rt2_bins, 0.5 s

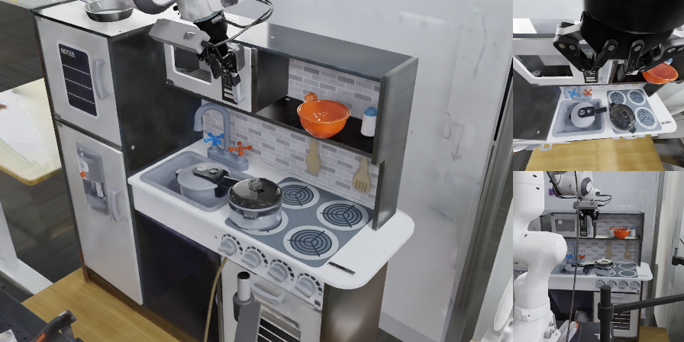R 673 -134 307, 36 -3 -93, -9 -100 0, 50. Camera -218 -887 778, 68 52 -52, 60 -80 0

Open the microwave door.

0 138 128 123 128 128 128 116
